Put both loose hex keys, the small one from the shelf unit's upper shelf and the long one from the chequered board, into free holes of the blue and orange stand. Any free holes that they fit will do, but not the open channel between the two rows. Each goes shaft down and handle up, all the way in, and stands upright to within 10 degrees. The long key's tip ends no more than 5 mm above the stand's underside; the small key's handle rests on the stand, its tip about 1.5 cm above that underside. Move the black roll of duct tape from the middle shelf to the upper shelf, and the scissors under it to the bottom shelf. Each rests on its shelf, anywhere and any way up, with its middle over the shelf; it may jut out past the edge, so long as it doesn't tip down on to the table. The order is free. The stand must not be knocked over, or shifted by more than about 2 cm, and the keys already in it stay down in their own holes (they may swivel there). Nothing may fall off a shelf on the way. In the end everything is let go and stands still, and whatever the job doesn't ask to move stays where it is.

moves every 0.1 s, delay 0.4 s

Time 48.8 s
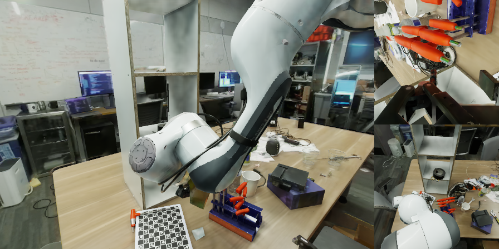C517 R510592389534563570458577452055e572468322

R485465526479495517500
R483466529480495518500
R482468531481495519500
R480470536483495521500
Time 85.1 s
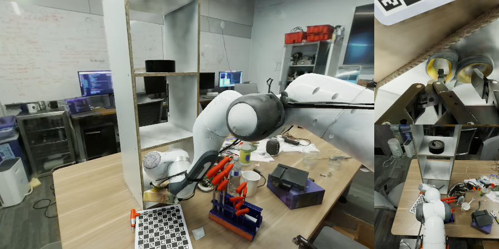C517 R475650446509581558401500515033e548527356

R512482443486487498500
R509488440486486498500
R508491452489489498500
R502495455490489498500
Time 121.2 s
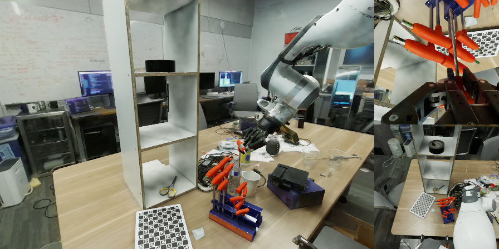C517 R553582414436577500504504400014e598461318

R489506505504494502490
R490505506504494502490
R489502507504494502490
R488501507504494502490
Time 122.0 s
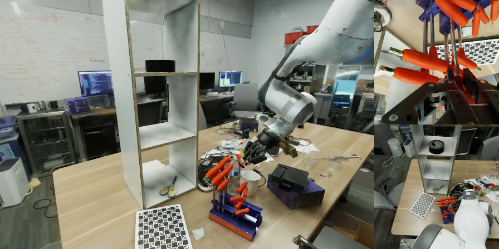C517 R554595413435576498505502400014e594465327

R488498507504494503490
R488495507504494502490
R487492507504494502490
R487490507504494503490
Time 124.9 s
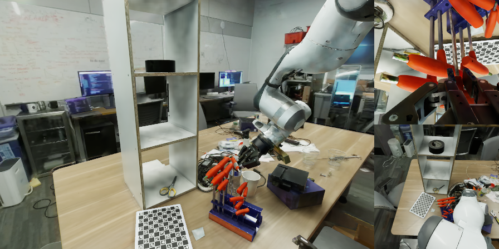C517 R549601416432573499505504400014e590468333

R500509502502501498490
R501508502
R502506503502501498490
R502504503501501498490
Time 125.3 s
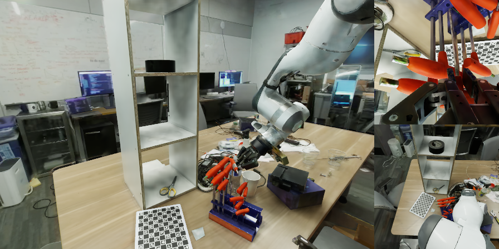C517 R548602416432573500504504400014e590469334

R502503503501501498490
R502503503501501498490
R502503503501501498490
R502503502501501498490
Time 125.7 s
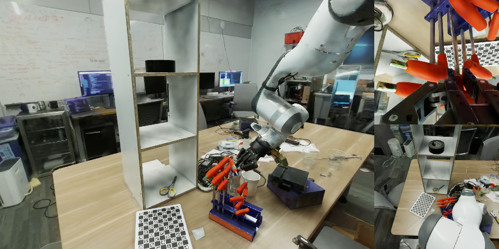C517 R548603416432573500505504400014e589469335

R502503502
R501503501
R502503500
R502503500
R502503499
R502503499
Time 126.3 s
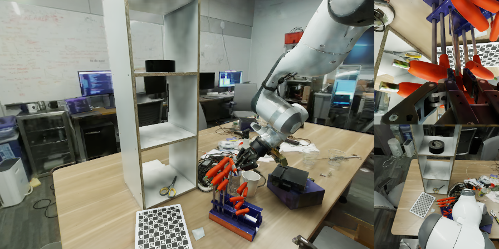C517 R548603417432574500504504400014e589470335

R503502499
R503502500
R503502500
R503501500
R503502500
R504502500
R504502500
R504503501
R504503501
R504504500
R504504500
R504504500
R504504500
R504504500
R504504500
R504504500
R504504500
R504504500
R504504500
R503504500
R503504500
R503504500
R503501500
R503499500
R503498500
R503496500
R503496500
R502496499
R502496498
R501496498
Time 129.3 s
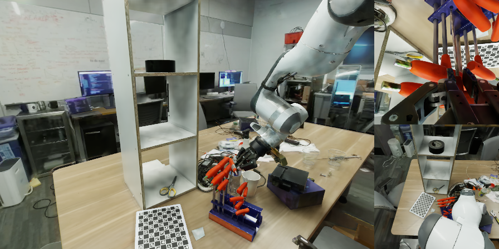C517 R548603417433574501504505400014e589470335

R501496498
R501496498
R501496498
R500496497
R499496497
R498496497
R497497497
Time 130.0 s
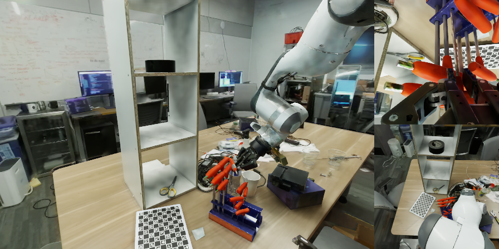C517 R548604418433575502503505400014e589469335

R498498497
R499499497
R500499497
R500499498
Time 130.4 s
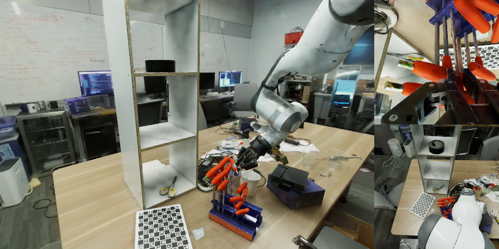C517 R549603418434575501504505400014e589469335

hold
hold
hold
hold
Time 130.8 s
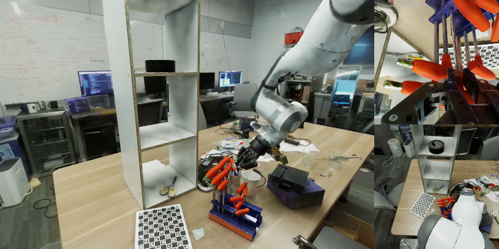C517 R548603418434575501504505400014e589469334

hold
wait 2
R500502500
R500503500
R500504500
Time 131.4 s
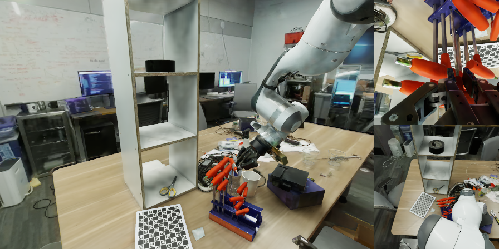C517 R548603417433575501504504400014e589469334

R500505501
R500507501
R500508501
R500508502
R500507502
R500507503
R500507503
R500507503
R500506503
R499505504
R499504504
R499504504
R500504504
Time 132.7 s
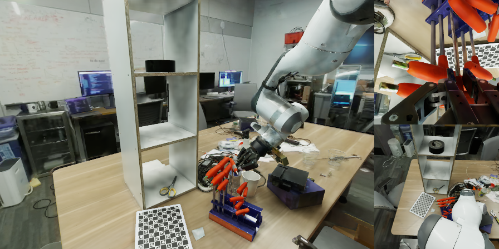C517 R548603416433575500504504400014e589469335

R500504503
R500504503
R500504502
R500504502
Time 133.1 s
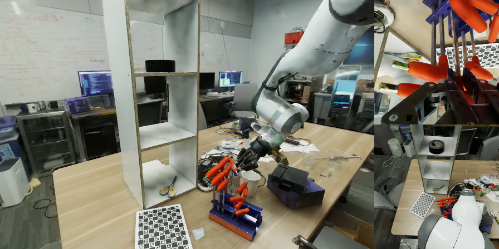C517 R548604416433574501504504400014e589469335

R500500501
R500496501
R501496500502500499490
R501496499503499499490
R501496498504499500490
R502497497504499500490
R502497495505499500490
R503497494505500500490
R503496493505500500490
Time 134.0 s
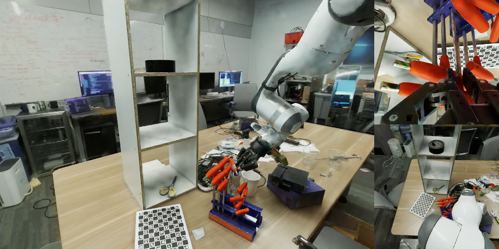C517 R548603417433574501505506400014e589469335

R503495493505500500490
R502494494503500500490
R501493495
R501492496
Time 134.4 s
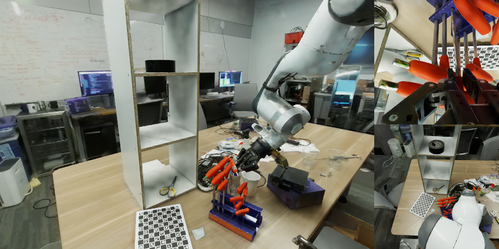C517 R548604416432573502507509401014e589469335

R500491496
R500491496
R500492496
R500492497
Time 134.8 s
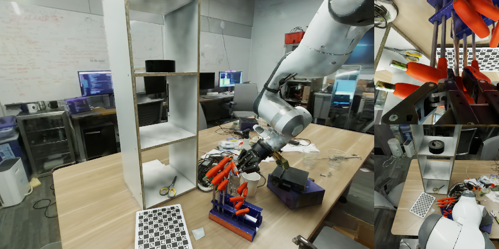C517 R549605416431573503508511401014e589469335

R501494497
R501496498
hold
hold
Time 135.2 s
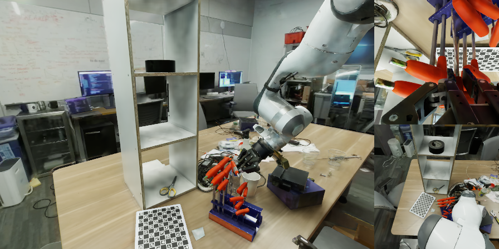C517 R549604415432573504507512401014e590469334

R500502501
R499502501
R499502502
R500503502
